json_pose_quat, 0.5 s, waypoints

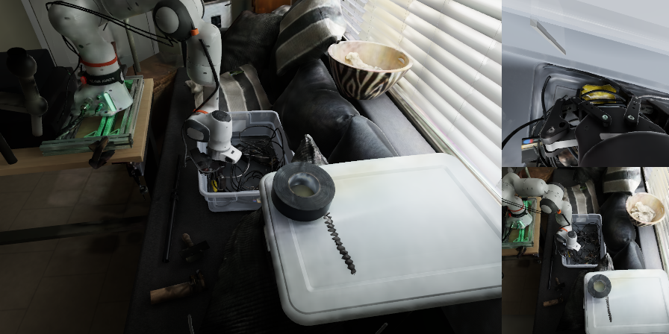R 360 -188 -311, -13 -2 -99, -24 97 1, 86. Camera 366 -1152 624, 11 75 -66, 99 -15 0
{"arm": {"position": [0.360, -0.188, -0.311], "rotation": [0.067, 0.123, -0.990, 0.001], "gripper": 0.086}}

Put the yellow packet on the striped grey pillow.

{"arm": {"position": [0.361, -0.189, -0.316], "rotation": [0.062, 0.118, -0.991, 0.001], "gripper": 0.060}}
